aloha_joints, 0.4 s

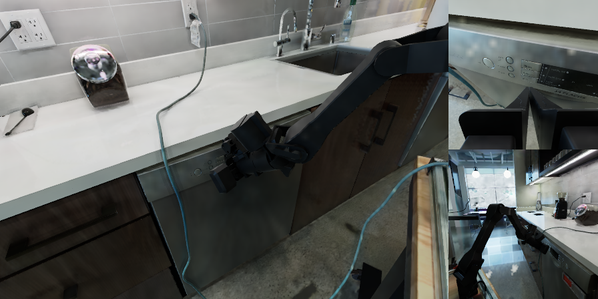R joints 14 128 69 18 20 15, 535 76 -93, 78 -15 -60, -18 -98 1, 0. Camera 247 447 297, 52 -64 -57, -81 -58 -8
[0.250, 2.226, 1.212, 0.319, 0.353, 0.262, 0.00]

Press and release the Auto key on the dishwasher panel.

[0.241, 2.259, 1.259, 0.306, 0.348, 0.257, 0.00]
